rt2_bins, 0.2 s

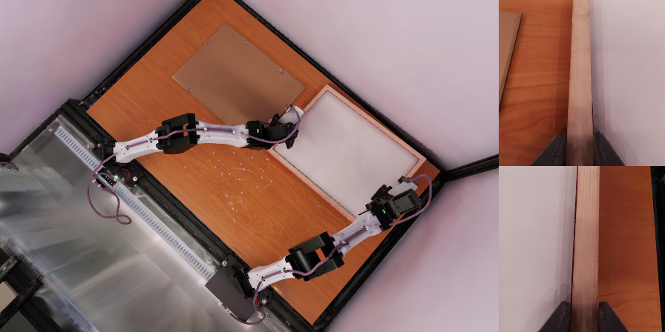R 551 -481 68, 61 -8 -78, 0 -99 10, 15. L 536 -63 23, 80 -6 -59, 0 -99 10, 15. Camera 110 -227 1357, 14 13 -98, 67 -74 0

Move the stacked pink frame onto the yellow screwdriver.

0 128 129 127 128 129 127 255 128 128 128 128 128 128 255
